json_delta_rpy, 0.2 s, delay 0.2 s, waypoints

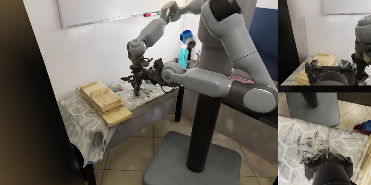R 422 63 15, 0 1 -100, 15 99 1, 9. L 410 200 211, 94 -18 -29, -17 -98 3, 89. Camera -87 1044 682, 39 -77 -51, -89 -45 0

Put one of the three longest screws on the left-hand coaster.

{"right": {"position": {"x": 0.0, "y": 0.0, "z": -2.0}, "rotation": {"roll": -0.1, "pitch": 0.1, "yaw": 0.1}, "grip": 0.00}}
